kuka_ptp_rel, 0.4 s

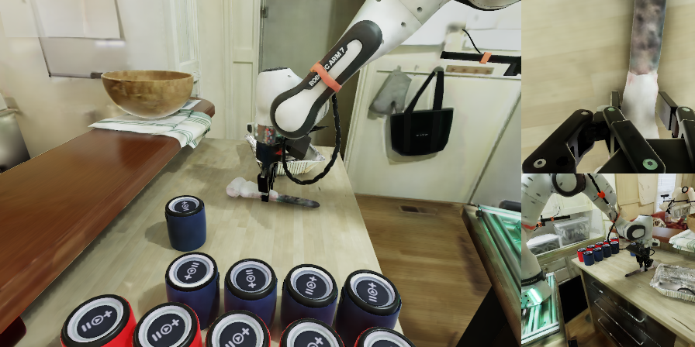R joints -6 41 4 -102 -4 143 -10, 654 -20 16, -1 1 -100, -18 98 1, 37. Camera 372 624 440, 38 -80 -45, -89 -45 4

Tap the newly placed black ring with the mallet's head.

PTP_REL {A1 -0.02, A2 -0.15, A3 0.00, A4 -0.22, A5 0.13, A6 0.06, A7 -0.05}
GRIP(0.3)
